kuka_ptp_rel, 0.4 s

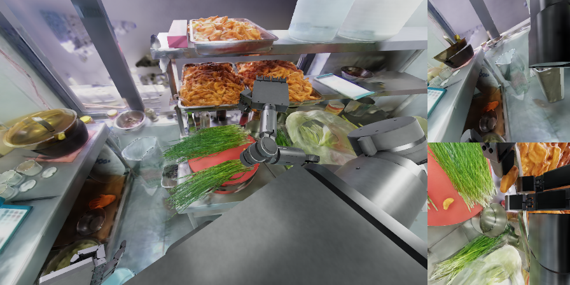R joints 126 -77 30 104 -68 -107 -115, 409 -480 391, 28 -13 -95, -1 99 -14, 18, tips -108 -54 140, -112 -80 135, -78 -87 136, -52 -80 41, -35 -101 41. L joints -80 -75 -125 88 -63 -111 6, 336 389 59, 90 24 -36, 25 -97 -3, 168, tips -105 4 160, -204 186 113, -181 211 113, -46 83 41, -28 103 40. Torso joints 16. Base. Head -32 48. Camera 27 -31 776, 57 -36 -74, -53 -85 0

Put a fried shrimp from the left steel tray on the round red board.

R: PTP_REL {A1 -9.75, A2 1.03, A3 6.16, A4 6.01, A5 8.62, A6 -3.26, A7 -1.36}
R: GRIP(13.7)
